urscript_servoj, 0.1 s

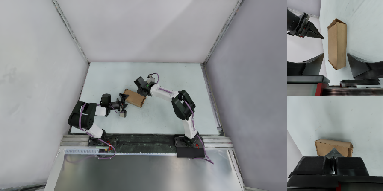R joints 46 118 90 -30 20 71, 370 44 89, 59 13 -79, -37 -83 -41, 0. L joints -7 91 20 33 54 103, 306 149 62, 36 -86 -36, -44 19 -88, 88. Camera -179 2 985, 50 2 -87, 1 -100 -1
servoj([0.8012, 2.0543, 1.5770, -0.5314, 0.3415, 1.2404]) # right
rq_move(255) # right
servoj([-0.1303, 1.5953, 0.3429, 0.5819, 0.9436, 1.7947]) # left
rq_move(1) # left

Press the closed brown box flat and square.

servoj([0.8009, 2.0703, 1.5828, -0.5267, 0.3373, 1.2391]) # right
servoj([-0.1265, 1.5945, 0.3470, 0.5788, 0.9436, 1.7966]) # left
rq_move(0) # left
